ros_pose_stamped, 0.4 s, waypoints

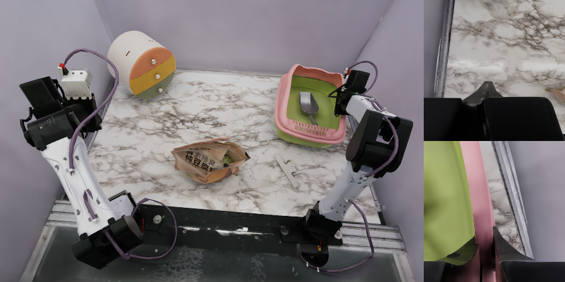R 470 -479 104, 62 -43 -66, -29 -90 32, 9. L 213 386 284, 81 7 -58, 10 -100 2, 0. Camera -184 27 827, 54 3 -84, 7 -100 1
right_pose: {position: {x: 0.4701, y: -0.4788, z: 0.1039}, orientation: {x: 0.908, y: -0.078, z: 0.357, w: 0.204}}
right_gripper: {position: 0.0087}
left_pose: {position: {x: 0.2133, y: 0.3862, z: 0.2839}, orientation: {x: -0.888, y: -0.047, z: -0.457, w: 0.015}}
left_gripper: {position: 0.0000}

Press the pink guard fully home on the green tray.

right_pose: {position: {x: 0.4751, y: -0.4755, z: 0.1197}, orientation: {x: 0.904, y: -0.078, z: 0.371, w: 0.199}}
right_gripper: {position: 0.0000}
left_pose: {position: {x: 0.2133, y: 0.3861, z: 0.2837}, orientation: {x: -0.888, y: -0.047, z: -0.457, w: 0.015}}
